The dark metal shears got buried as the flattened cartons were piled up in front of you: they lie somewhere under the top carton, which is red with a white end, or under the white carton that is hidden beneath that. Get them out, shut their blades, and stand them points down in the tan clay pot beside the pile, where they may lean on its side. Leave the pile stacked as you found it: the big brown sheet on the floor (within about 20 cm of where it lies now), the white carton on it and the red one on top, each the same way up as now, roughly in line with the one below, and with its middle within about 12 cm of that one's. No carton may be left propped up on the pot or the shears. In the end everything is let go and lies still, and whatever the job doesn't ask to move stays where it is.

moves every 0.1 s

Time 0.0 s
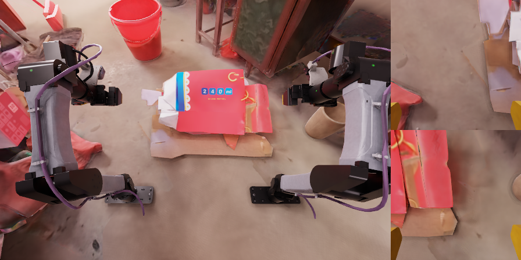C560 R593621347501590543600500498093 L416616346498587549600501502093

L504507510497503495467
L509514520495506490467
L514521530492509484482
L516521535493511480500
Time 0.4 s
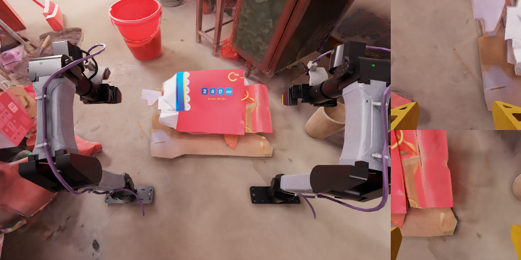C560 R593621347501590543600500498093 L418623353508591541600492498061

L514510526497509484500
L516508524498509482500
L518508526498509480500
L514505522499508483500
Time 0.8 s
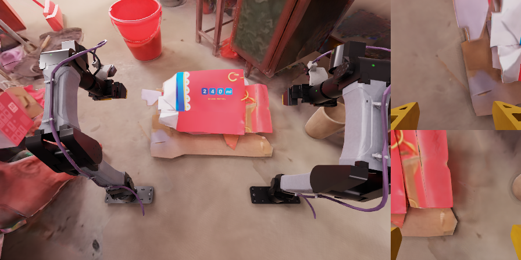C560 R593621347501590543600500498093 L420628361525590534597476492061

L515513523496508481500
L516515524496508478500
L514508519498506481500
L514512519496506479500
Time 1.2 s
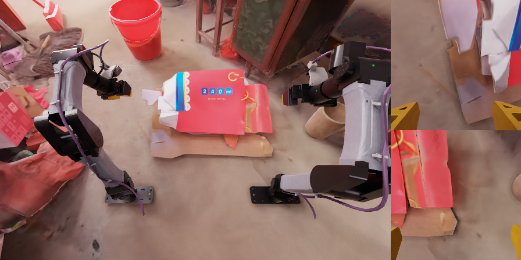C560 R593621347501590543600500498093 L423635369541587528591460489061

L514513521497506476500
L514517527497505472500
L514523527495504469500
L513522527495503468500
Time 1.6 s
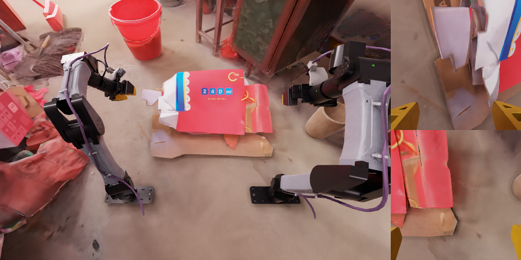C560 R593621347501590543600500498093 L425645378560577522580441489061

L512518528497502468500
L510517526498500467500
L510517523497499466500
L516517520497498469500
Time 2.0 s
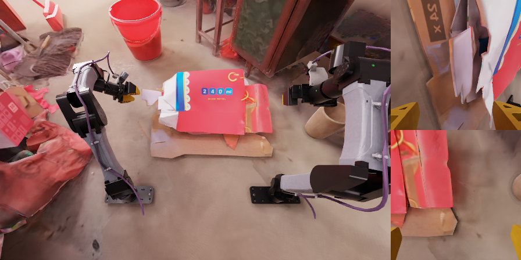C560 R593621347501590543600500498093 L426656388578560519562422491061

L522516519498497472500
L521505512499497480500
L524502510500498485500
L529504509499499489500
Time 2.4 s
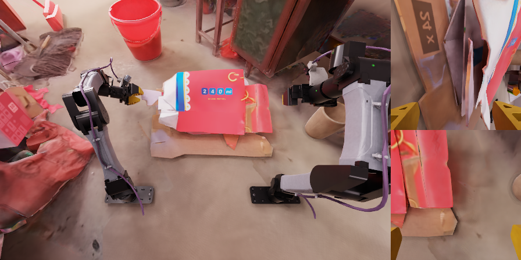C560 R593621347501590543600500498093 L430661392585548521551414493061

L530506507498499491500
L523501505499499492500
L517495505500498493500
L514491506501498494500
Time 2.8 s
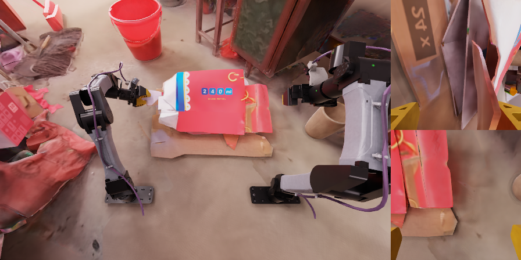C560 R593621347501590543600500498093 L436666393586547520549413494061

L515490504501498494500
L514488503501499494500
L516485502502500495500
L515483502502500495500
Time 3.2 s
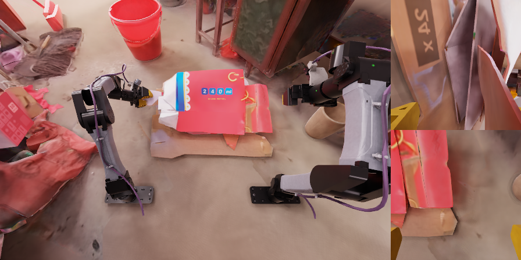C560 R593621347501590543600500498093 L439669395586547520548413496061

L515483501502500495500
L513482500502500495500
L510481499502500495500
L508480498502500495500
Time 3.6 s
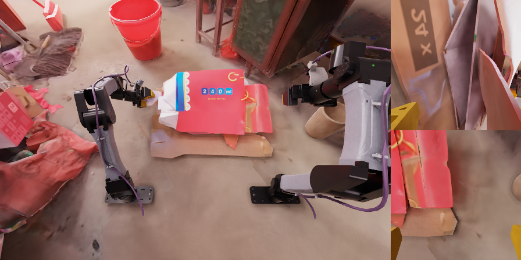C560 R593621347501590543600500498093 L441670395586546520548412496061

L507479498502500495500
L506479497502500495500
L506479497502500496500
L506479497502500496500
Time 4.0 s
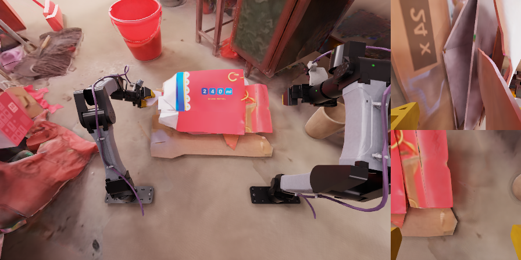C560 R593621347501590543600500498093 L441669395587546521547412497061

L506480498502501496500
L505486499502501497500
L503494499
hold
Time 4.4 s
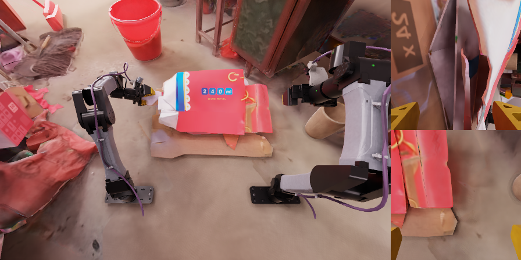C560 R593621347501590543600500498093 L443665395588543522545411494061

hold
hold
hold
L499500499499500500460
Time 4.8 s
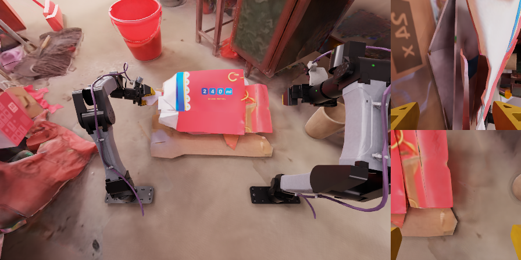C560 R593621347501590543600500498093 L443665395588542522544411494051

L499500499499500500460
L499500498499500500460
L499500498499499500479
L498502499500499501492
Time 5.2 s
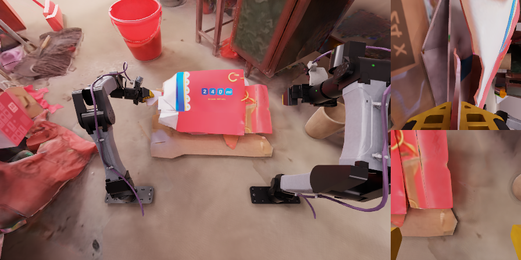C560 R593621347501590543600500498093 L443663394589539521541409495002

L497507499500499504500
L497507499500500504500
L497507500501500504500
L496507501501500504499
